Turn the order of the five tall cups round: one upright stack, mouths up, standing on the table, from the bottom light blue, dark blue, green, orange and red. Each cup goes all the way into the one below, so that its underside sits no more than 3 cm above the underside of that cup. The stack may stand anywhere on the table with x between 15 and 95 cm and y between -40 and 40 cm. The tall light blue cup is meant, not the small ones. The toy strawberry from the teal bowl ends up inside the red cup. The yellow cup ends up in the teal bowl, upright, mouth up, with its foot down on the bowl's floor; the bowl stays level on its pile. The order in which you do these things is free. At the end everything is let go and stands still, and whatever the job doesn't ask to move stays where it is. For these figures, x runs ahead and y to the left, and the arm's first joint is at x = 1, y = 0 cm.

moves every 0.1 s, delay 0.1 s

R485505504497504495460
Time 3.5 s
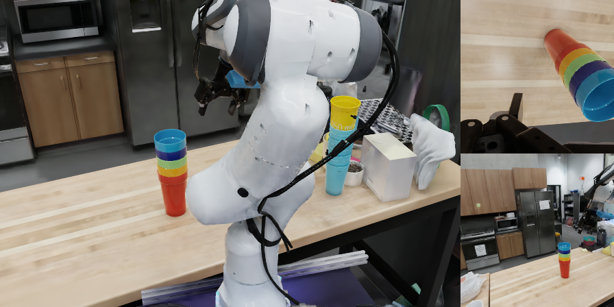C531 R487638528468594508417476449089e524549408

R469511509494509490460
R454516514491513485460
R446519520489515482460
R449518524490514482465
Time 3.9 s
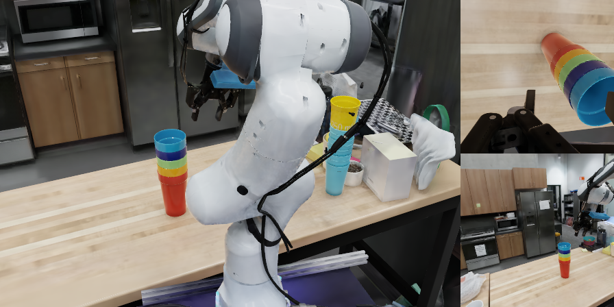C531 R477641528478597504411481459059e519547413

R454517526491513484474
R472511522494509489483
R486505516496506493492
R498499511497503496500
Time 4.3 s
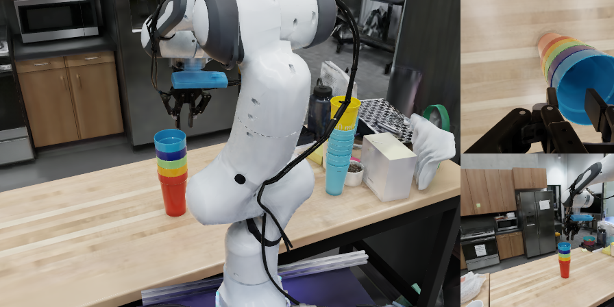C531 R464647533489599499406489468033e512545424

R503495506498502497500
R504494503499501497500
R504494502499501497500
R503495502
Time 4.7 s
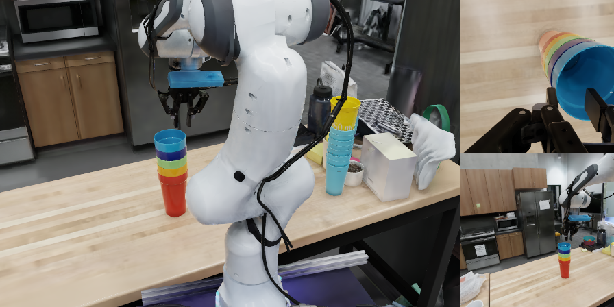C531 R465646534491600498405491470033e511545427

R502497501
hold
hold
R500502500
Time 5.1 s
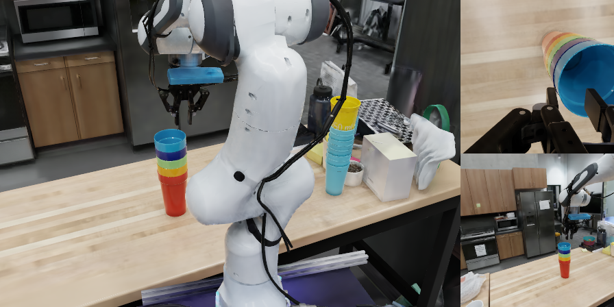C531 R465645534492600498405492470033e511545427

hold
hold
hold
hold
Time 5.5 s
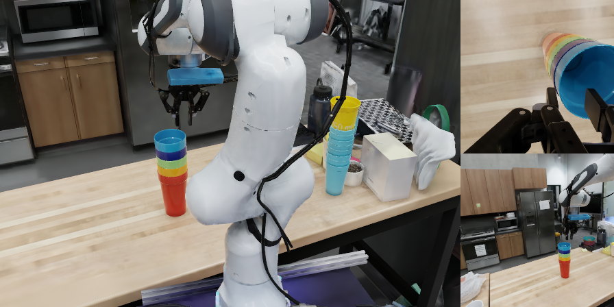C531 R465646534492600497405492470033e510545429

hold
R500513500
R501525500
R501533500
R501536501
R501532500
R501526500
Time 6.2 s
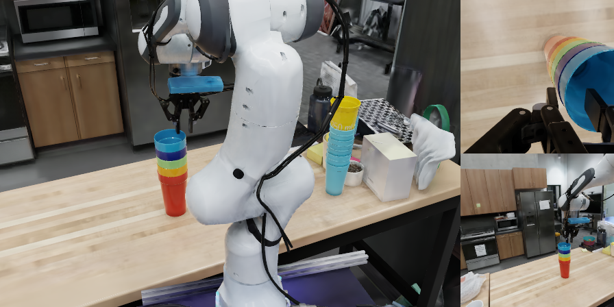C531 R465654534494600496405493471033e509545431

R501517500
R500510500503500502500
R500506500503499502500
R500504500503499502500
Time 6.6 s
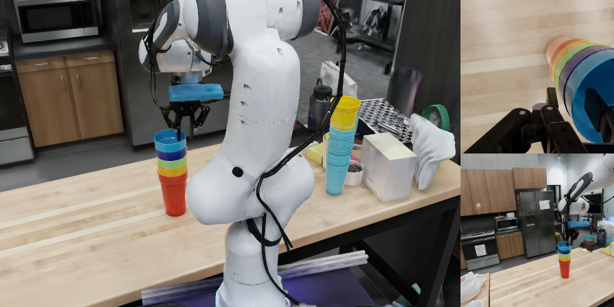C531 R465657534494600496405493471033e508545433

R500504499502499502500
R500504499502499502500
R500503498
R500502498
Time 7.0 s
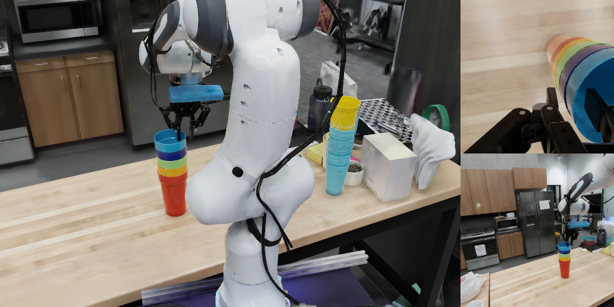C531 R466658534493600497405493471033e508545433

hold
R500498498
R499497498
R499497499
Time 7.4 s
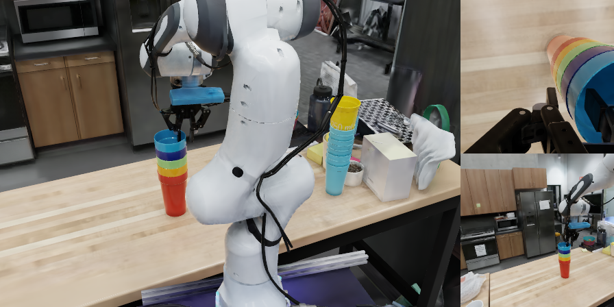C531 R466659534493600497405492470033e508545433

R500498499
hold
hold
hold
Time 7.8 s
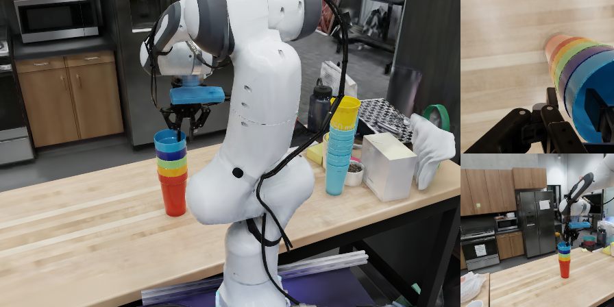C531 R466658534492600498405492470033e509545432

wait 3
R499500500500500500468
R499500500500500500468
R499500500500500500471
R499499500500500500480
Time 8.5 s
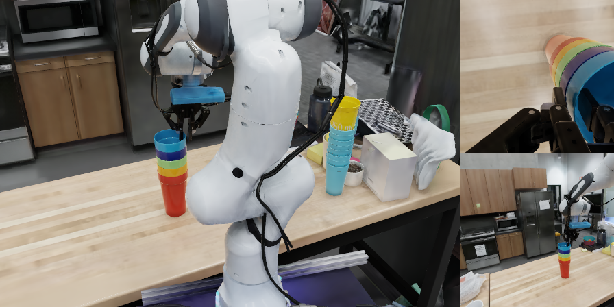C531 R466658534492600498405492470011e509545432

R499499500500500500489
hold
R500491500
R500482500
R500464500
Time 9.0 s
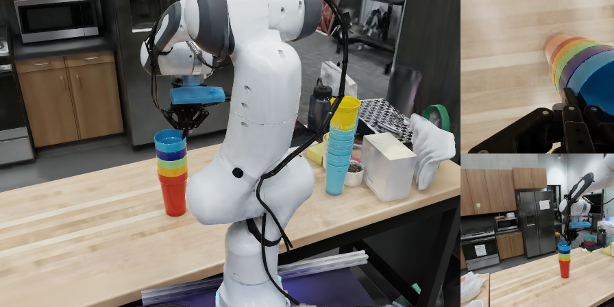C531 R466657534491600498405491470003e509545431

R500448499
R500432500
R501423500
R499421504
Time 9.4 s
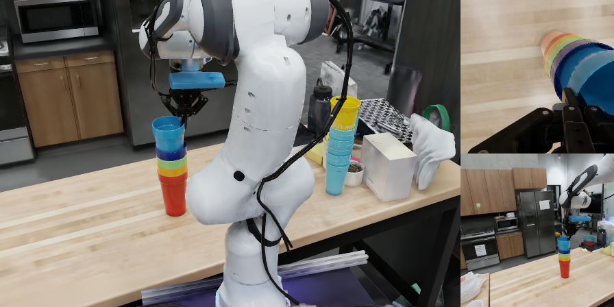C531 R465642534490600498406490469003e511545427

R496422508
R483437523499502497498
R471452536498503497498
R458475549498503497498
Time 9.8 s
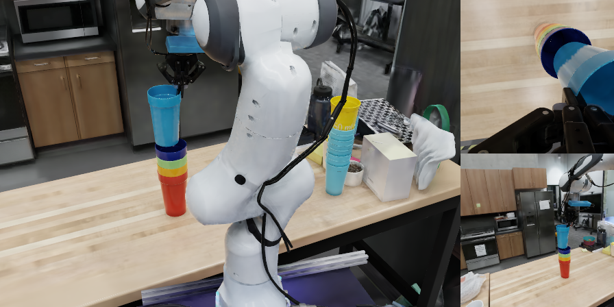C531 R462621537489599500406489468003e511545426

R449493558497503496498
R451522555496503496498
R457544549495503496498
R468562538496503497498
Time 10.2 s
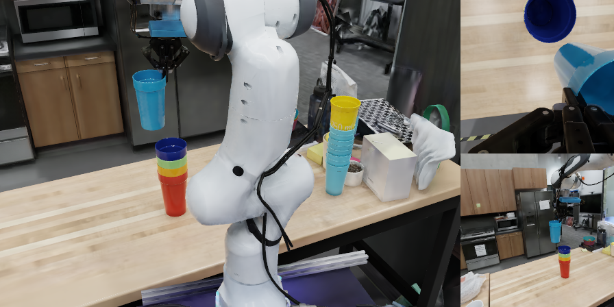C531 R450622549490600499406490468003e505546438

R475570532498503498498
R481572523499503499498
R485573516
R487575510
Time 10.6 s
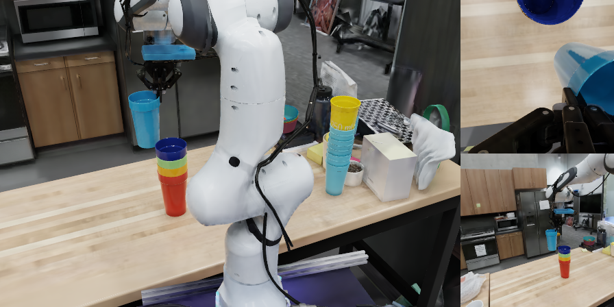C531 R445643556492600497405491469003e499549451

R489576507
R491574504
R491573503
R492563502
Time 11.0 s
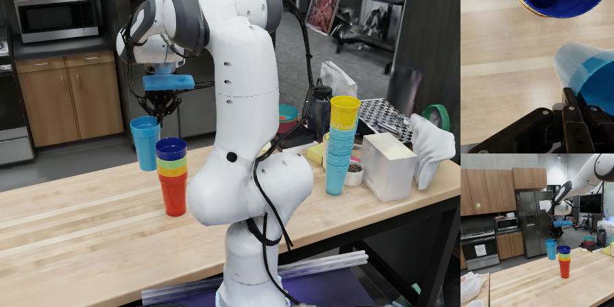C531 R444664558492600497405491470003e495552459

R492555502
R493535502
R493519502
R493507502
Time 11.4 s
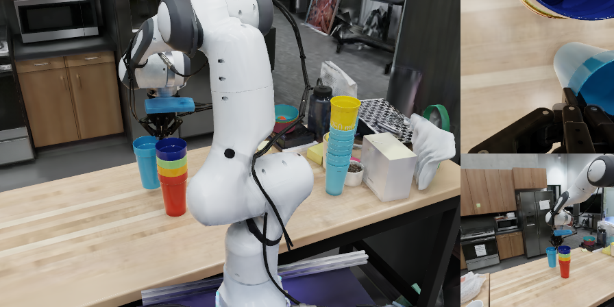C531 R444677558492600496405492471003e493555464

R492502501
R493502501
R494502501
R496502500
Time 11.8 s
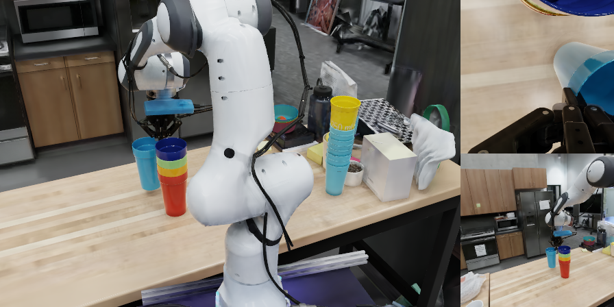C531 R443677558492600497405491471003e492555465

R498502501
R499503501
R500502501
hold
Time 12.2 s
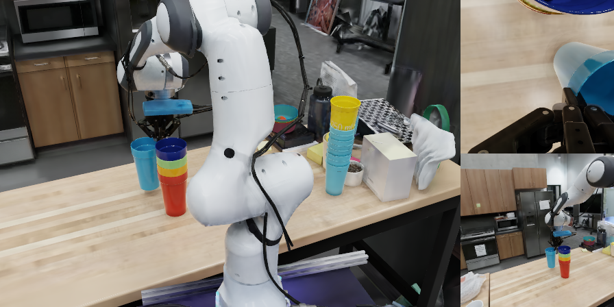C531 R442678558492600497405491470003e492555465

hold
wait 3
R500507501
R500514501
R500518501
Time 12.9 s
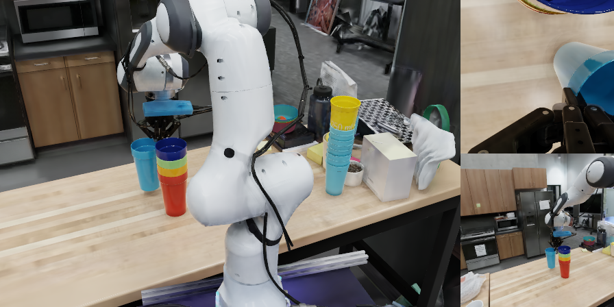C531 R442679558491600498405491471003e492556466

R500520501
R501517500
R501515500
R501509499
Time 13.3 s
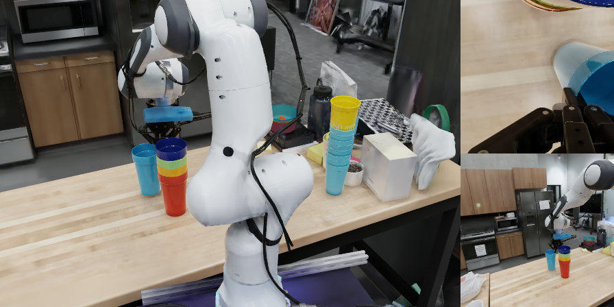C531 R442684559492600497405491471003e491557468

R500504499
R500501499
hold
hold
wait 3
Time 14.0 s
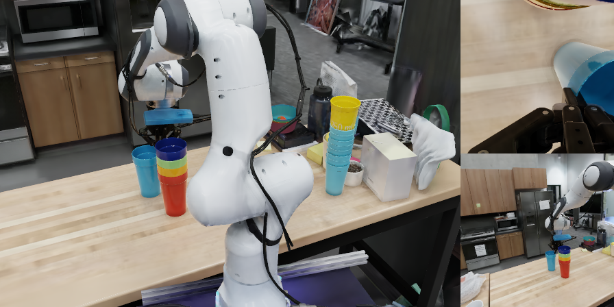C531 R442685559492600497405491471003e490558469

hold
hold
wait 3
R501501499500500499530
R501501499500500499530
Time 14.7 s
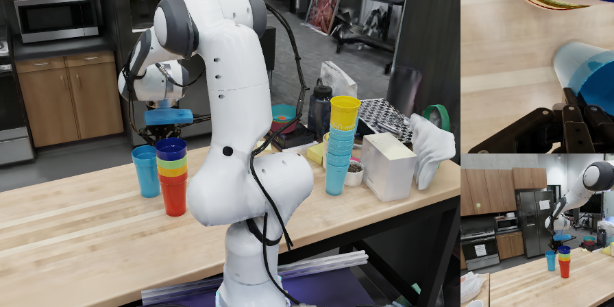C531 R442685559492600497405491470005e490558469

R501500499500500499527
R501500500500500500518
R502482500501500500510
R502465500
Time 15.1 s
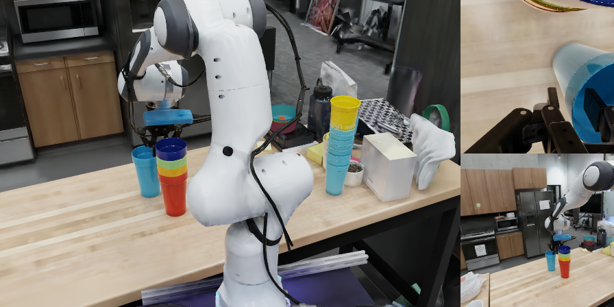C531 R442685558492600497405491470033e491557467

R504444497
R507428493
R516422483
R524422476
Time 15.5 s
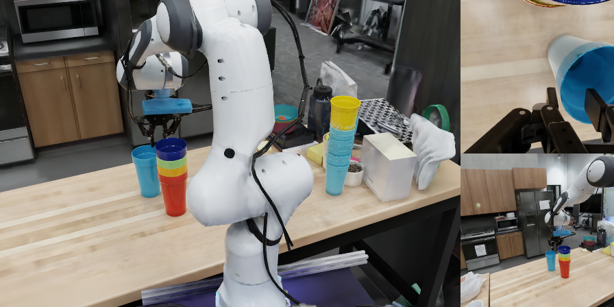C531 R441671558490599499405490469033e494553461

R538438463498501497500
R548455452498501497500
R556476443498500497500
R559488439498500497500
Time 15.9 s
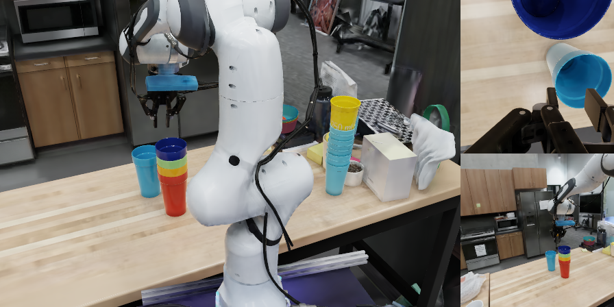C531 R449655550489599499405489471033e501548448

R555494444499499497500
R549495450499499497500
R535494465
R524494478
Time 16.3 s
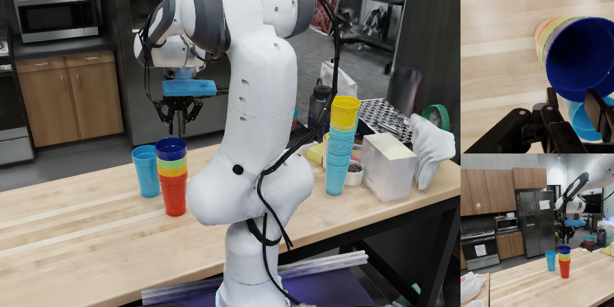C531 R461655537490599497405490471033e507545436

R516495488
R512496494
R510496497
R507497498
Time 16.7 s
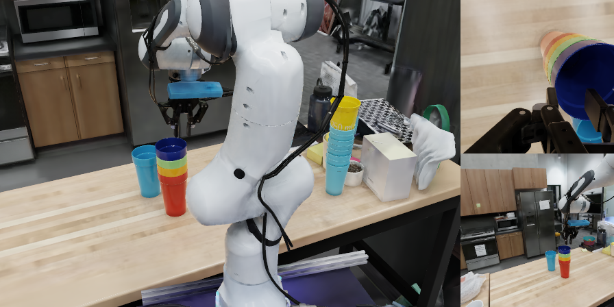C531 R464654534491600498405491470033e510545431

R504497499
R501498499
hold
hold
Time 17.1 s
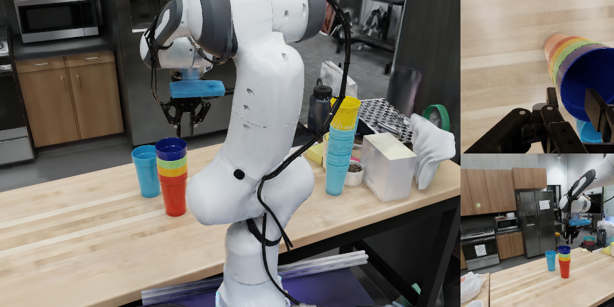C531 R466654534492600498405492470033e510545430

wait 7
R499511502
R499522502
R499529502
R499534503
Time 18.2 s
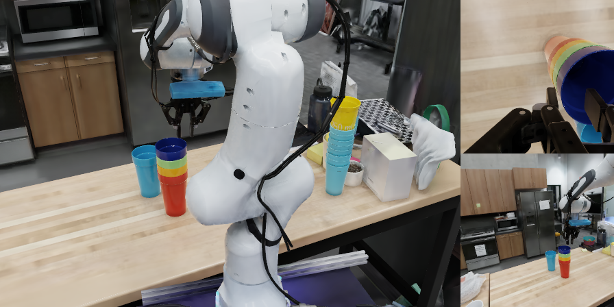C531 R466657533493600496405492470033e509545432

R498532505
R498527505
R497519505
R497513504502500502500
